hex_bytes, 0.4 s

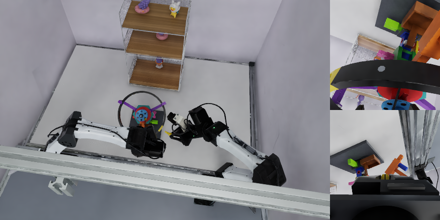R 43 1037 528, -73 65 18, -43 -24 -87, 15. L -70 1015 550, 13 59 80, -95 31 -8, 41. Camera 1202, 1 84 54, 100 -1 0

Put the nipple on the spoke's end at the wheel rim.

800800800800800800FFF8057F98018117FE7EF924
